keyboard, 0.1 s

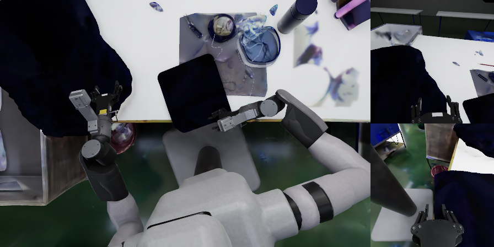R 22 1024 -68, -74 62 -26, -34 -1 94, 35. L -357 872 65, -14 60 79, 98 -3 19, 70. Camera 1050, -9 99 -7, 100 9 0

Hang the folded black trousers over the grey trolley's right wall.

R> w1 x35
